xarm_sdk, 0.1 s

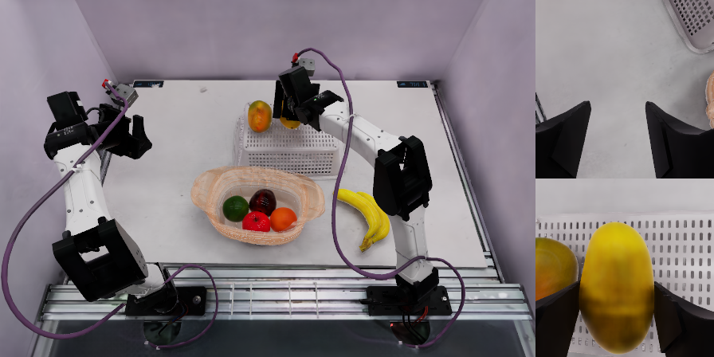R 501 -22 165, 79 10 -61, 2 -99 -14, 68. L 340 369 239, 73 -34 -59, -42 -91 1, 59. Camera -204 30 933, 52 2 -85, 0 -100 -2
right.set_servo_cartesian([500.7, -21.6, 165.2, -167.2, -51.5, -8.9])
right.set_gripper_position(683)
left.set_servo_cartesian([340.5, 368.7, 239.4, 179.4, -53.8, -24.2])
left.set_gripper_position(597)

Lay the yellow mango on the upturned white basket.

right.set_servo_cartesian([504.8, -25.3, 153.1, -169.3, -52.8, -9.2])
right.set_gripper_position(405)
left.set_servo_cartesian([340.3, 368.8, 239.1, 179.4, -53.8, -24.2])
